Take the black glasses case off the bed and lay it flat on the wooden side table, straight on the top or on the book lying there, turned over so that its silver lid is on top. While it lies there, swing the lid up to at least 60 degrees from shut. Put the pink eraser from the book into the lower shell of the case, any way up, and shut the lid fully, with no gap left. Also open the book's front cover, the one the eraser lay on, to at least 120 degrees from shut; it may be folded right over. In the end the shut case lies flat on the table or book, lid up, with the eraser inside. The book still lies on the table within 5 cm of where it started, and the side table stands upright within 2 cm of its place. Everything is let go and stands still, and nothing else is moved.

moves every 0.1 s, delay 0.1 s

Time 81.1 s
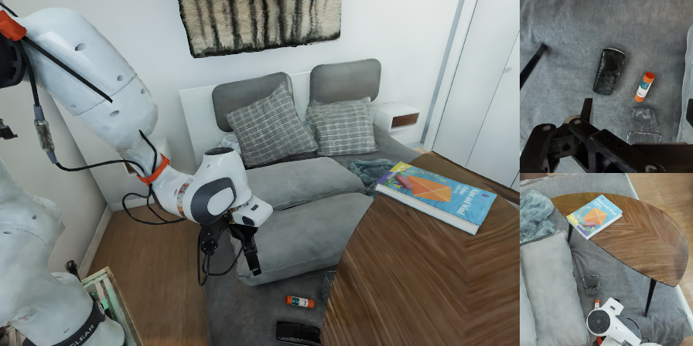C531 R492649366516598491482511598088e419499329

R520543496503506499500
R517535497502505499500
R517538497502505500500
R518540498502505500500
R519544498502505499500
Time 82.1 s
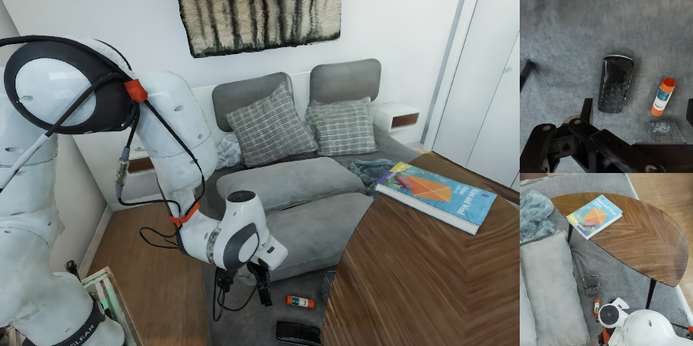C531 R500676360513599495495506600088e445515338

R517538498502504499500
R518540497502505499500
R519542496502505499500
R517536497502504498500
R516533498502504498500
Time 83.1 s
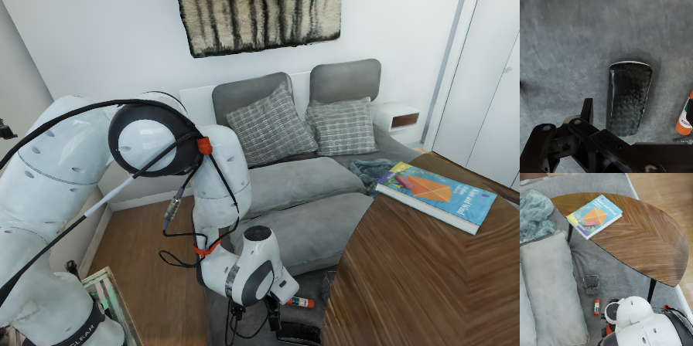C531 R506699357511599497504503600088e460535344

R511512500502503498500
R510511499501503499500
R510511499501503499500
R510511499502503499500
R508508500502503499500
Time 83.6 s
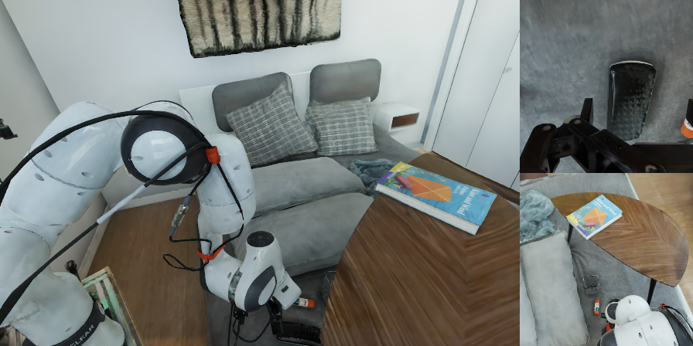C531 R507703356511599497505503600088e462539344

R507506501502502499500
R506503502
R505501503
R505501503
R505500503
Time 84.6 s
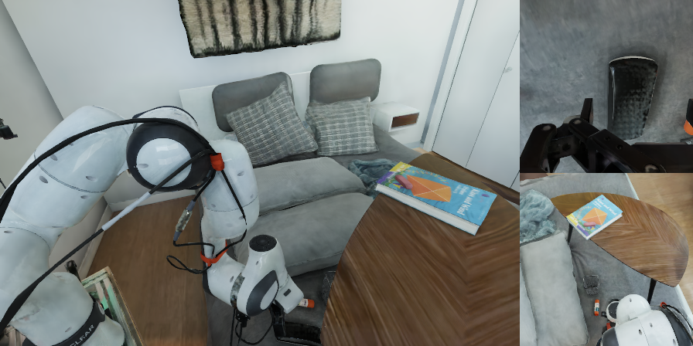C531 R509705356512599498507501600088e464542344

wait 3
R498514500499500499500
R497526501
R497526501
R499530500
R501528499498500498500
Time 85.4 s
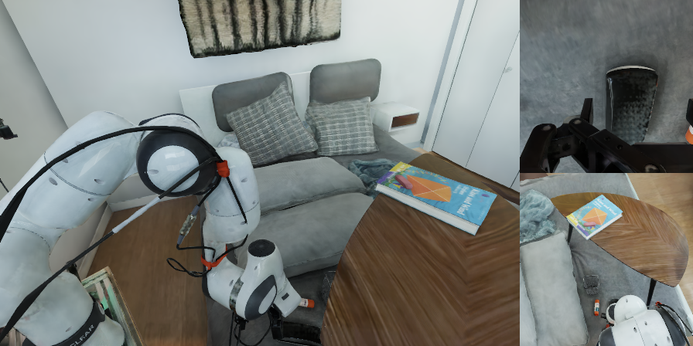C531 R507710357512599499508500600088e465546346

R503525499497500497500
R504519498497499497500
R504516499497499498500
R505513499498499498500
R506511497
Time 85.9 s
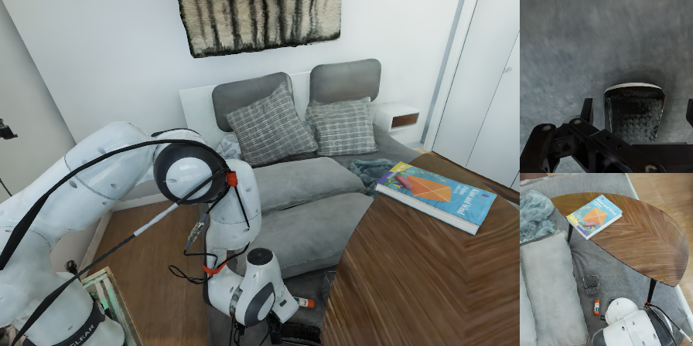C531 R507719358512599498509501600088e466555350

R506508496
R505508496498499499491
R505508497498499499491
R505509497498499499493
R504509497
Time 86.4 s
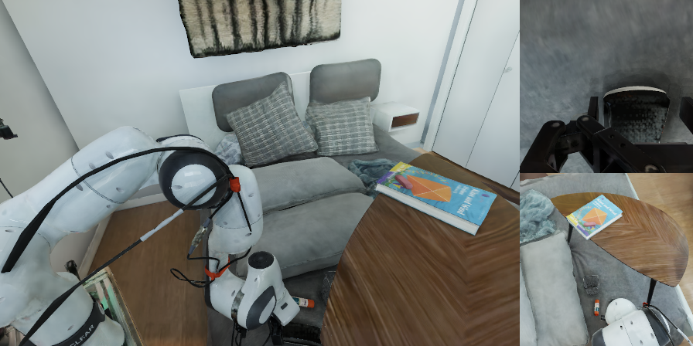C531 R508722358513599498509501600079e467558351

R503506497
R503503497
R503501498
R503500498
R502500497
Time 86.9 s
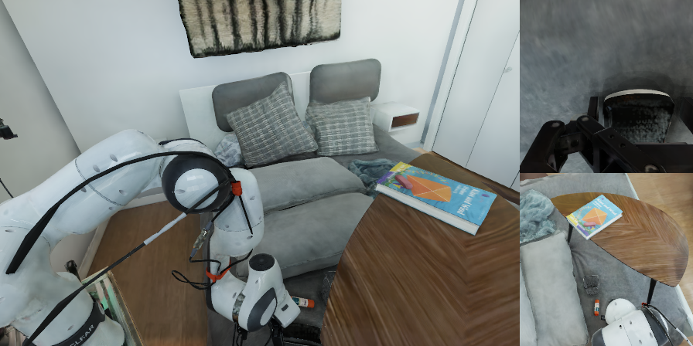C531 R508724357513599498508501600079e467560351

R502500497
R501500498
hold
hold
hold
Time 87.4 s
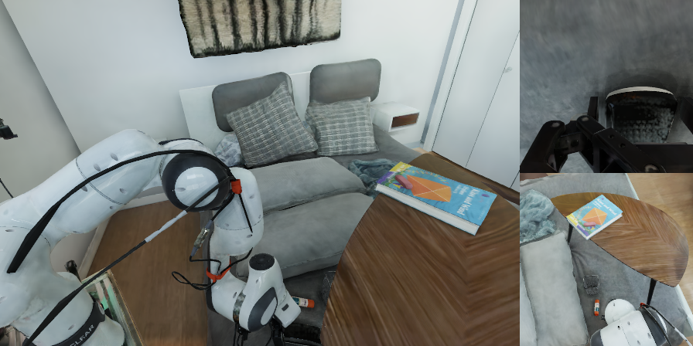C531 R509724357514599497508502600079e467560352

R500500499500500500460
R500500499500500500460
R500500499500500500460
R500500500500500500460
R500500500500500500460
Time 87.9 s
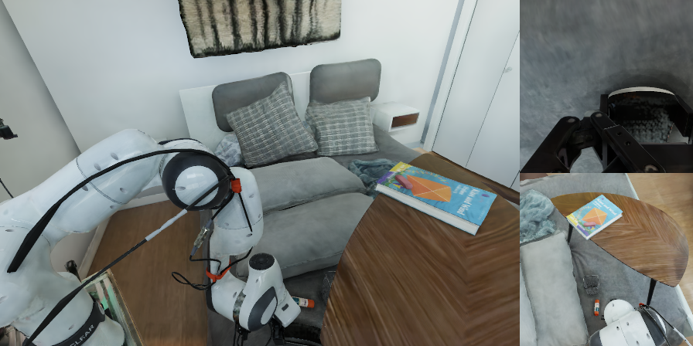C531 R509724357514599497508502600061e467560353

R500500500500500500460
R500500500500500500460
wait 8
R500482500497500501490
R500464500494499502490
R499449500488498503490
R497438498483497505490
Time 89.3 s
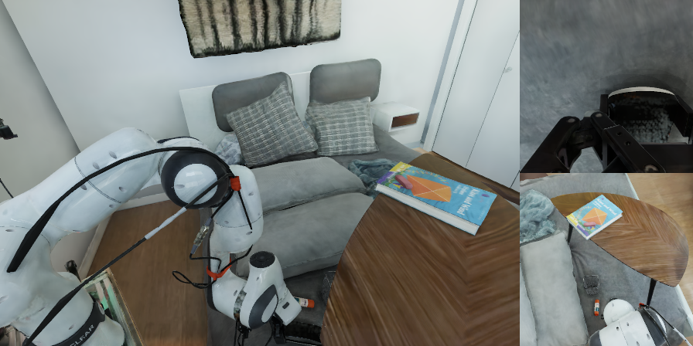C531 R510722357514599495507504600061e465558354

R494434498478495506490
R491435497474494506490
R490438496472494507490
R490442494471494507490
R492444494471494507490
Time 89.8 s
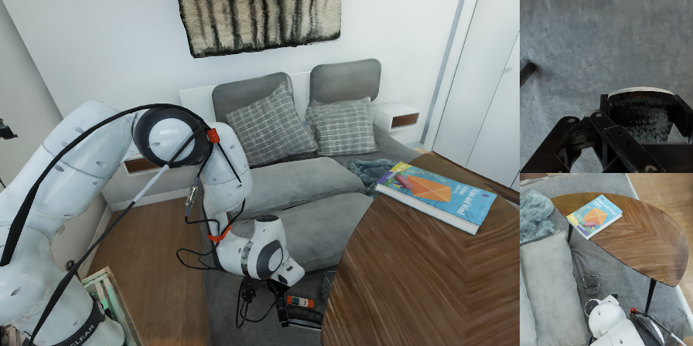C531 R511703359510594469501531595061e455542360

R496445493472493506490
R499445493472493506490
R501445493471493507490
R502443493471493507490
R503442494471493507490
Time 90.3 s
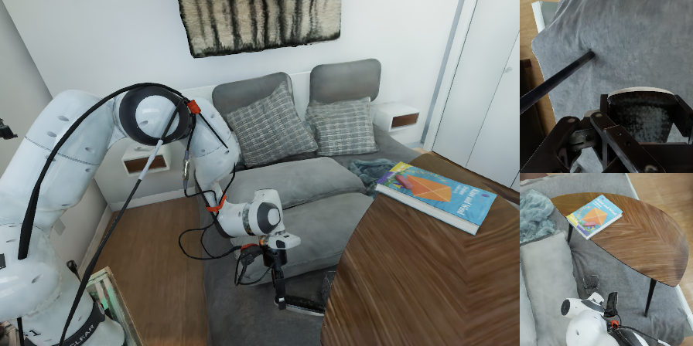C531 R509686359509579439493562578061e445536368

R503439495471493507490
R504437496470493507490
R505435497470493507490
R507434497469493507490
R509432497469493507490
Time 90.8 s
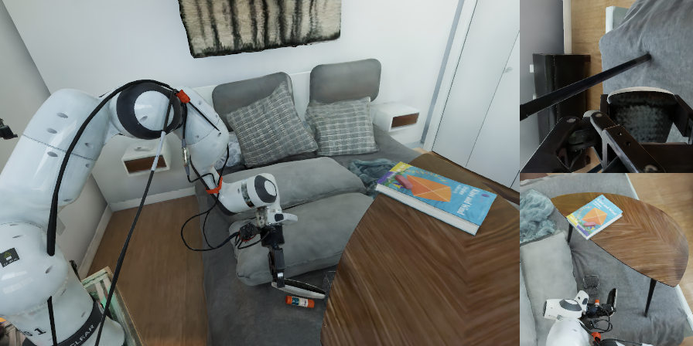C531 R508666360509554417484583553061e438536374

R509430498468493507490
R509426499468494507490
R509423501468495506490
R508419502468496506490
R508416503468496506490
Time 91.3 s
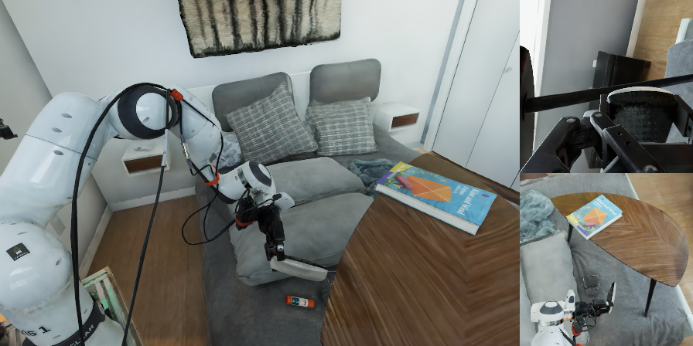C531 R508643361514522403476595518061e433539380

R508414504468497506490
R507413504468497506490
R508416504468498506490
R509420504468499506490
R512428503469500507490
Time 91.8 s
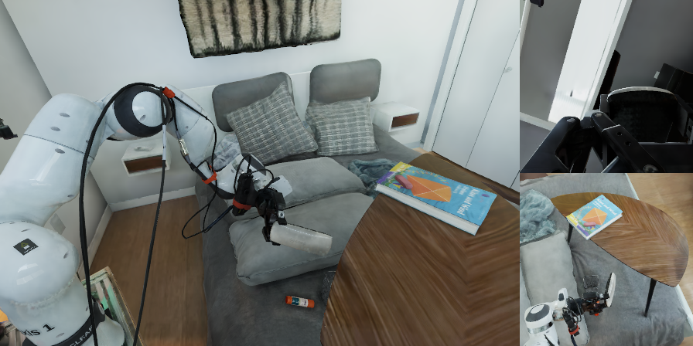C531 R510615363519487403471594482061e428541384

R514434502469501507490
R516442500469503507490
R517448498468503507490
R520456497468504507490
R521462497468505508490
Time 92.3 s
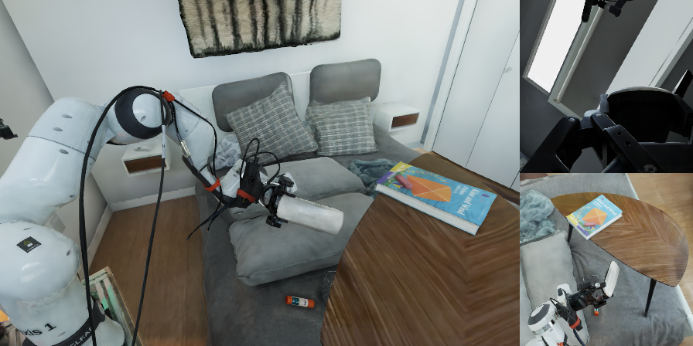C531 R516596363523456413465580451061e427544386

R524469496468506508490
R526475495468507508490
R529483494469507508490
R532490492469508508490
R534496491469509507490
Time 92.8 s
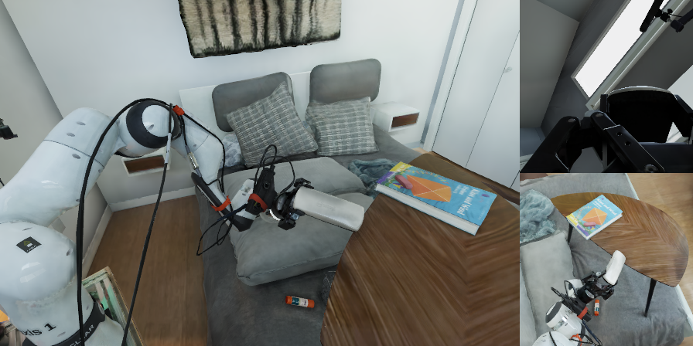C531 R526589362526431433457554428061e430553388

R536499490469510507490
R526498494477508505490
R525499496480508504490
R523499499482507504490
R524498499482507504490
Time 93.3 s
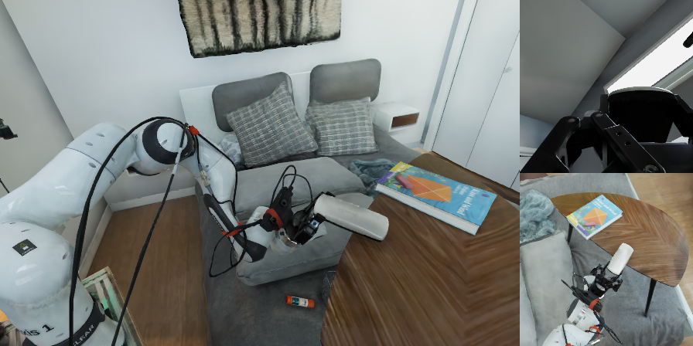C531 R537590358529416455449526418061e436565388

R519498498487506502490
R518499496488506502490
R517499496490506502490
R517499496490506502490
R517499495491505502490
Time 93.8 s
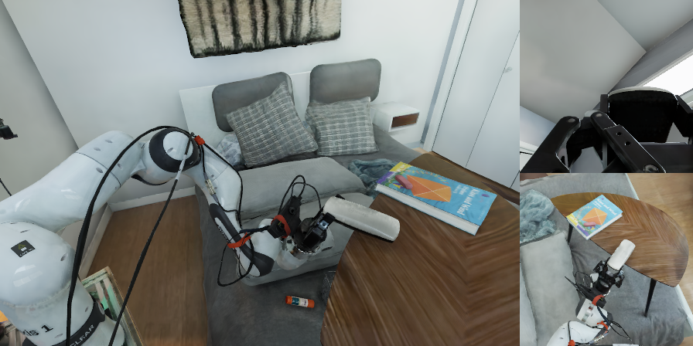C531 R542591358531411467445512417061e439571387

R517499495491505502490
R517499494492505502490
R517499494492505503490
R515499495494505502490
R512499495496504502490
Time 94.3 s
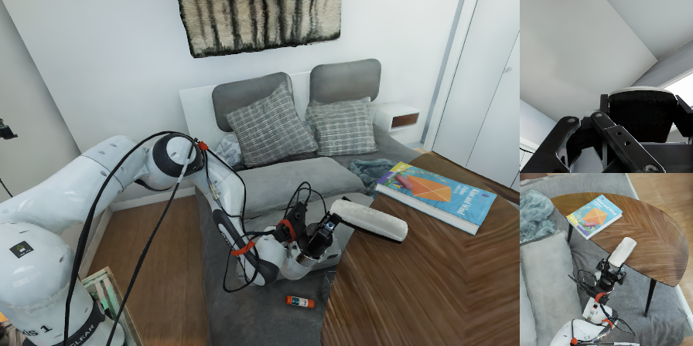C531 R546592357532409475444503417061e440574386

R509498496497504501490
R508498496498504501490
R508497496498504501490
R508497496498504501490
R506497495499503500490
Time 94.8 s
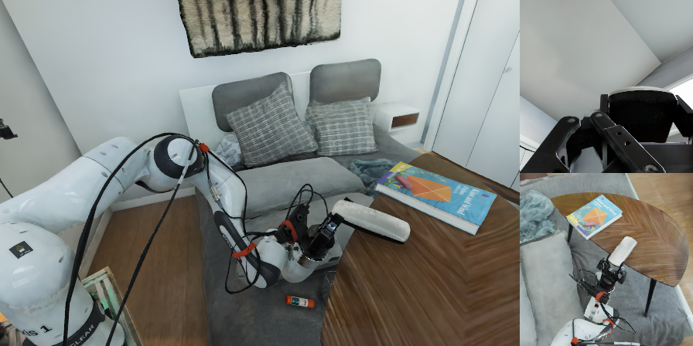C531 R547592357532408477442500418061e441575386

R504497496
R501498498
hold
R497500502
R497500502
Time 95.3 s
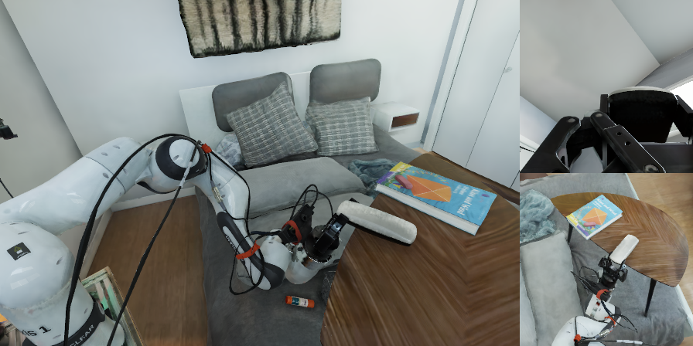C531 R549591356532408477441499420061e443575385

R497500501
R497500501
R497500501
R497500501
R497500500
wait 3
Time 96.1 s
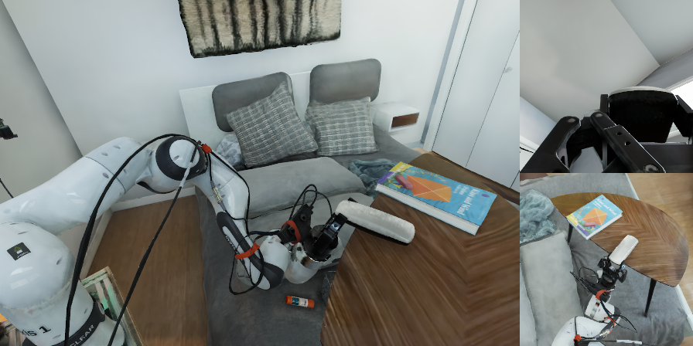C531 R549592357532408477441499420061e443576385

hold
R502504497
R504509495
R506512494500501500490
R506514494
R507515495
R507515497
R506513498
R505513499
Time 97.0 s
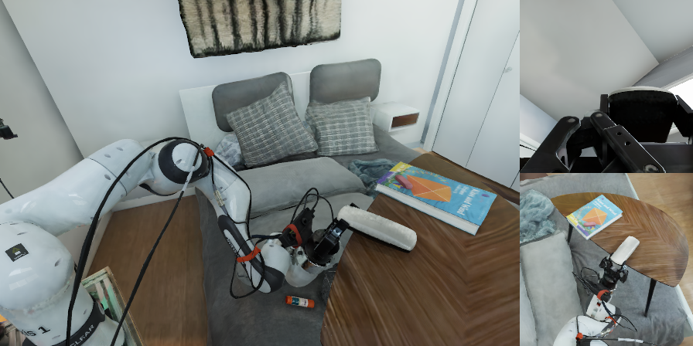C531 R550595355532408477440499420061e444577384

R504514499
R503513500e510511491
R502511500e509510492
R503508500
R504505499
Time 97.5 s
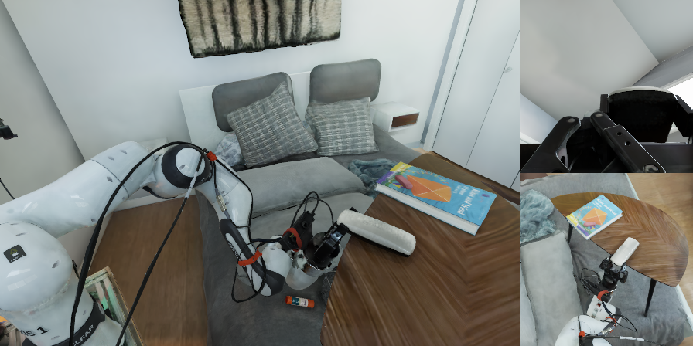C531 R550598355532408476440500420061e445579382

R504504500
R503504500
R503505501
R502504501
R501503501
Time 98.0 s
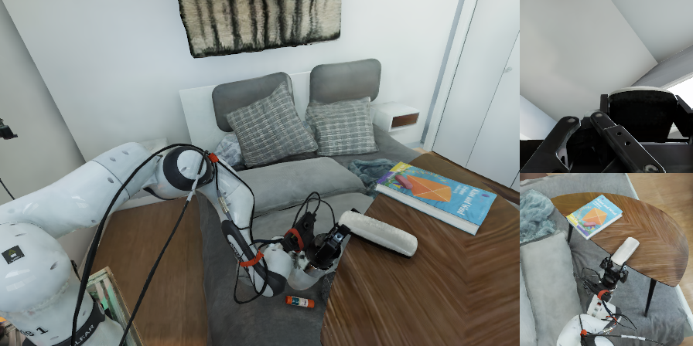C531 R550598354532408476440500420061e446580381

hold
hold
hold
hold
R500501500499500501519
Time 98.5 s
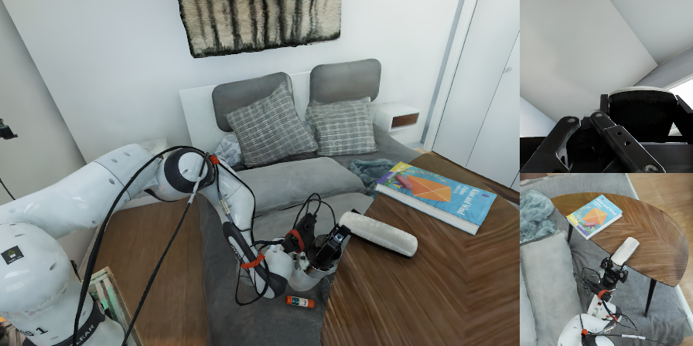C531 R551599354531408477440500420061e447581381

R500501500499500501519
R500501500499500501519
R500500500499500501512
hold
hold
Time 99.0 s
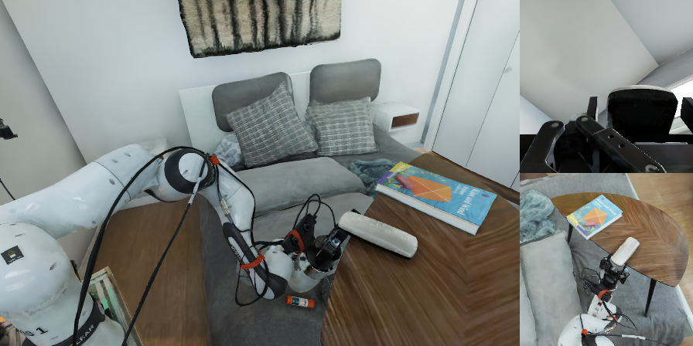C531 R551599355531408477440499420080e447581381

hold
hold
hold
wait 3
R500499501506500507500
R500499500511500513500
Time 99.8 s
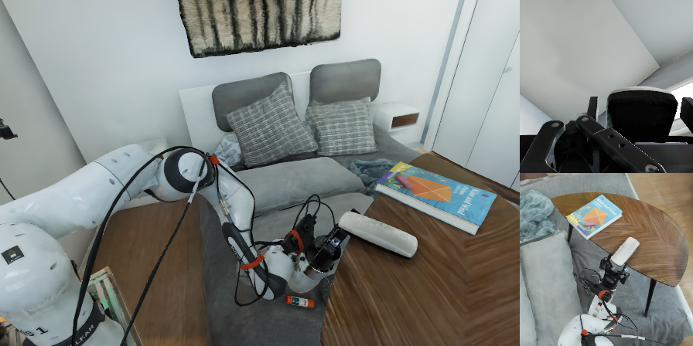C531 R550599355532408478440498420079e446580382

R499498500516500519508
R496496499519501522508
R495496497521501524508
R495496494521501524500
R496498492521501525500
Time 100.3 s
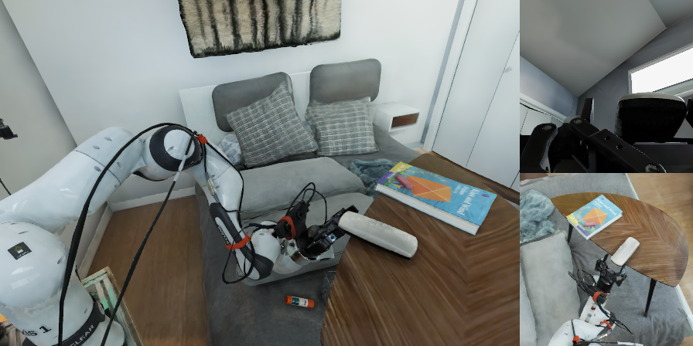C531 R551599357550420466441497420088e440565385

R497498491521501525500
R497499492521501525500
R497499493521501524500
R496499494520500524500
R496498495520500524500
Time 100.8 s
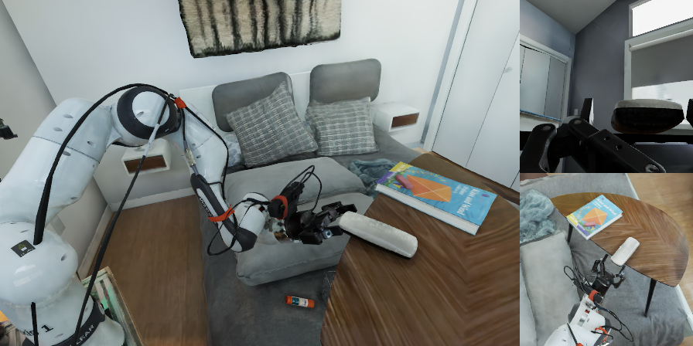C531 R552599356569447450440498420088e433541381

R496498495520500524500
R496497496520500523500
R496497497520500523500
R497497496520500523500
R498497495520501523500
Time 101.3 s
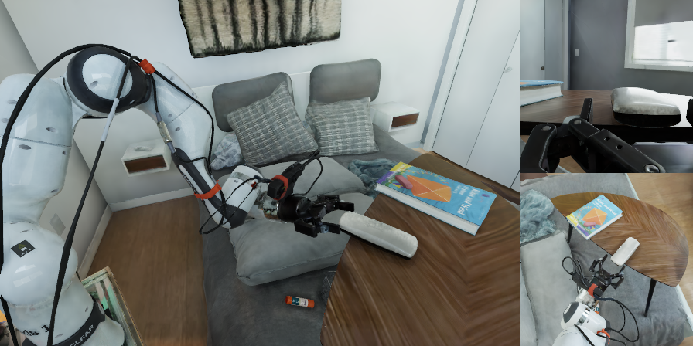C531 R551600356580481443441497419088e427521368

R498496494521502523500
R497496494516502516500
R496496495511502509500
R495498497507502504500
R496502498504503502500
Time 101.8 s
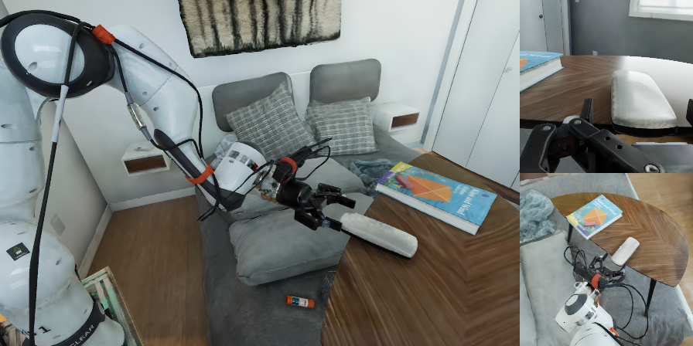C531 R551599355582507443443498418088e424509354

R498502498503503502500
R500501498503503501500
R502499497503502500500
R503497498
R503497500
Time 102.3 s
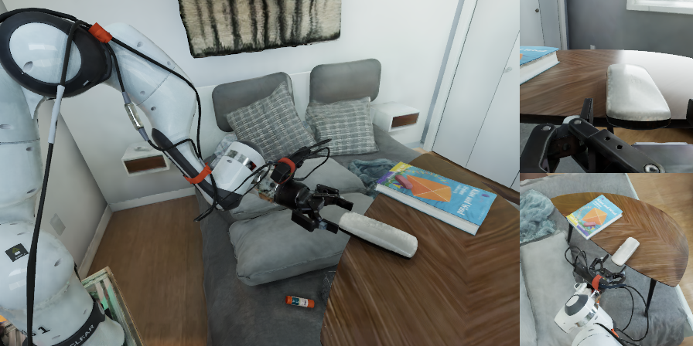C531 R550600355580510441441499419088e424508353

R502498501
R501500502
hold
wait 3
R504500497500500500491
R507500494500501500491
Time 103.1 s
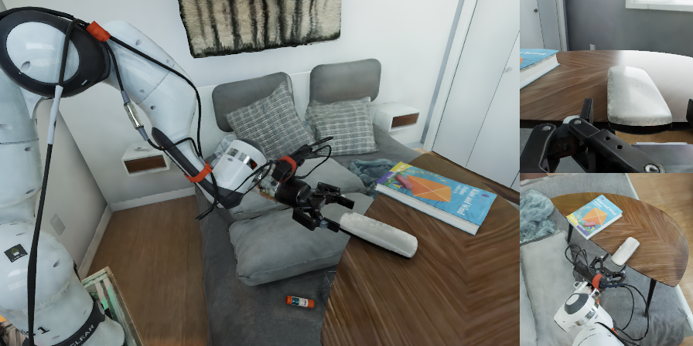C531 R550599355580511441441500419087e424508352

R510499493500501500493
R509499494
R509500495499500500491
R509500495499500500491
R510500495499500500493
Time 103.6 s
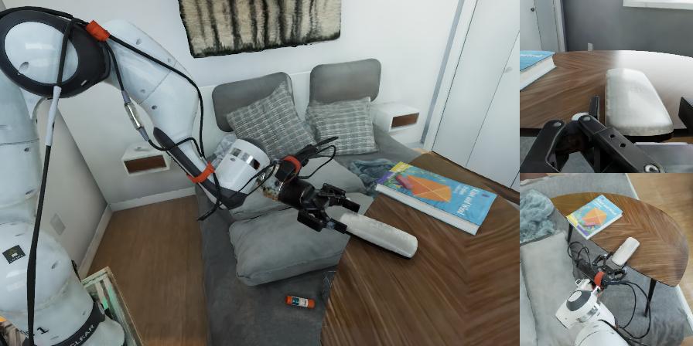C531 R552599352579512440440501420074e425508352

R511500494
R510500496
R508501498
R506501499
R506501500
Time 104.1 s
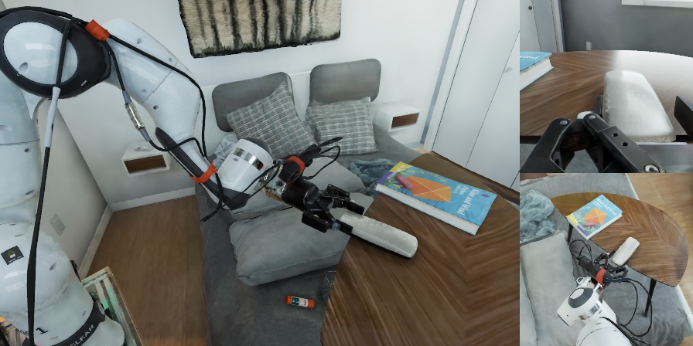C531 R554599351579513440439501421070e425508351

R505501500
R505500500
R505500500
R504499501
R502499502
R501498503
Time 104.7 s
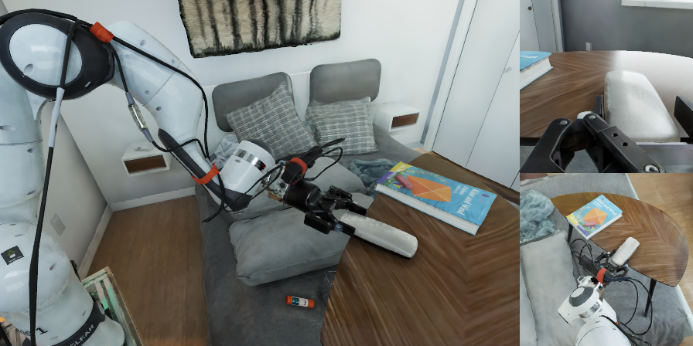C531 R555599350579512440439500421070e426509352

R499499502
R499499501
hold
hold
hold
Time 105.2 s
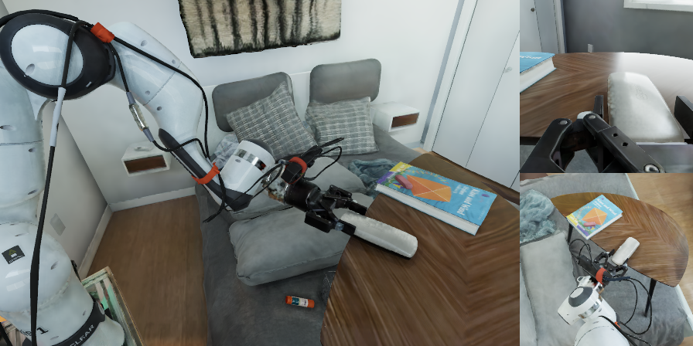C531 R556599351580511440440500420070e426509353

R499500499500500500460
R499500499500500500460
R499500500500500500460
R498500500500500500460
R498500499500500500460
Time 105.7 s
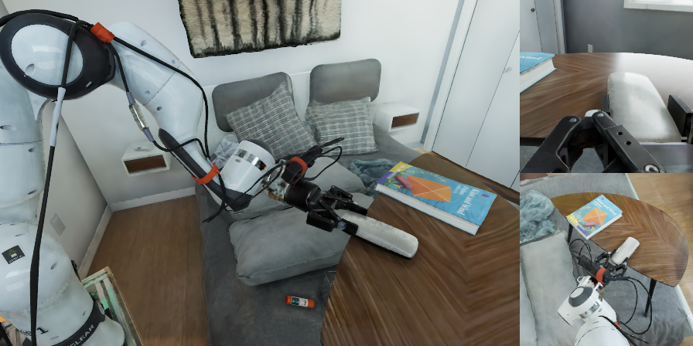C531 R556599351580511440440499420059e426509353

R498500499500500500460
R498500500
R499500500
R499500500
R499500500
R499500500
R499500500
R499500499
R499500499
R499500499
R499500499
R499500499
R499500499
R499500499
R499500499
R499500499
R499500499
R499500499
R499498498507501495490
R500496496513501490490
R500495495518501487490
R502493494520501485490
